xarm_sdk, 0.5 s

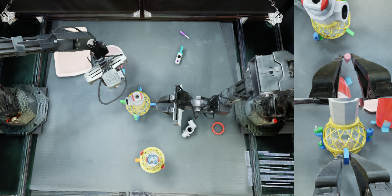R 14 -49 47, 9 96 -25, 100 -10 0, 8. L 78 94 107, -35 -29 -89, -54 84 -6, 10. Camera -207 -15 934, 27 -1 -96, 0 -100 1
right.set_servo_cartesian([14.4, -48.7, 47.2, -179.3, -75.3, 83.8])
right.set_gripper_position(110)
left.set_servo_cartesian([78.0, 93.6, 107.3, -176.1, -26.4, -149.0])
left.set_gripper_position(140)

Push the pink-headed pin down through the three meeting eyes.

right.set_servo_cartesian([14.4, -48.6, 47.2, -179.4, -75.3, 83.7])
right.set_gripper_position(0)
left.set_servo_cartesian([79.0, 15.2, 127.5, -180.3, -51.0, -140.7])
left.set_gripper_position(0)
